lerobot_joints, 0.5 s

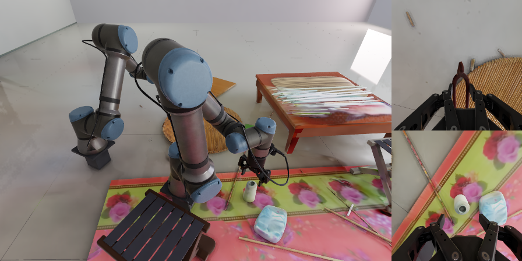R joints -124 -81 -150 -41 90 -15, 154 -553 140, 0 0 -100, -34 -94 0, 87. L joints -85 -123 -104 -45 90 -39, 602 211 96, 0 0 -100, 70 -71 0, 47. Camera -538 -625 908, 71 37 -60, 46 -89 0
{"right_j1.pos": -124.3, "right_j2.pos": -81.4, "right_j3.pos": -149.9, "right_j4.pos": -40.5, "right_j5.pos": 90.5, "right_j6.pos": -14.5, "right_grip.pos": 99, "left_j1.pos": -84.9, "left_j2.pos": -122.8, "left_j3.pos": -104.1, "left_j4.pos": -44.8, "left_j5.pos": 89.8, "left_j6.pos": -39.3, "left_grip.pos": 53}

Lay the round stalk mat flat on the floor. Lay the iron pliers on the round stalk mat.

{"right_j1.pos": -124.3, "right_j2.pos": -81.4, "right_j3.pos": -149.9, "right_j4.pos": -40.5, "right_j5.pos": 90.5, "right_j6.pos": -14.5, "right_grip.pos": 100, "left_j1.pos": -99.0, "left_j2.pos": -135.1, "left_j3.pos": -87.4, "left_j4.pos": -49.0, "left_j5.pos": 89.8, "left_j6.pos": -40.0, "left_grip.pos": 8}
